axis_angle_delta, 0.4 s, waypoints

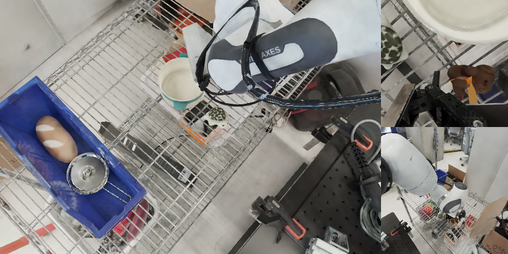R 648 -31 8, -1 0 -100, 84 -54 0, 76. Camera 417 325 748, 25 -24 -94, -70 -71 0

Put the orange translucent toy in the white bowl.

position: 0.1 0.0 0.0; rotation: -0.24 -0.39 -0.89 0.6; gripper: 3.7
